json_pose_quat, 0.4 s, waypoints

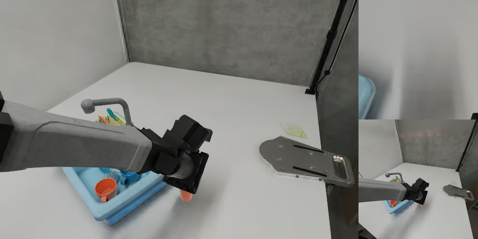R 534 -223 82, 62 -1 -79, -5 -100 -2, 38. Camera 192 -371 565, 74 35 -58, 40 -92 -4
{"arm": {"position": [0.534, -0.223, 0.082], "rotation": [0.004, -0.944, 0.027, -0.328], "gripper": 0.038}}

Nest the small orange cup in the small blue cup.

{"arm": {"position": [0.500, -0.193, 0.176], "rotation": [-0.007, -0.938, 0.036, -0.344], "gripper": 0.033}}
